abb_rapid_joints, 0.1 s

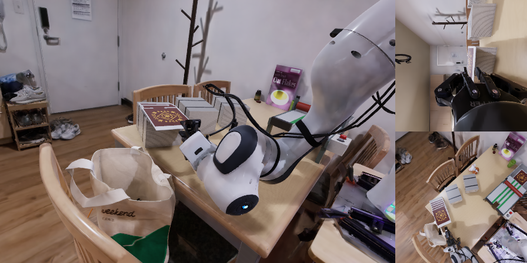R joints 73 50 -21 -103 -90 108 65, 582 376 153, 92 -38 1, 1 1 -100, 31. Camera 152 821 439, 58 -70 -42, -71 -68 15
MoveAbsJ [72.8,50.5,-21.4,-103.2,-90.1,107.9,65.0], vmax, fine, tool0;
g_MoveTo 31.1;

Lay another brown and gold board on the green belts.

MoveAbsJ [71.6,52.5,-20.4,-101.5,-91.1,108.5,64.9], vmax, fine, tool0;
g_MoveTo 30.5;
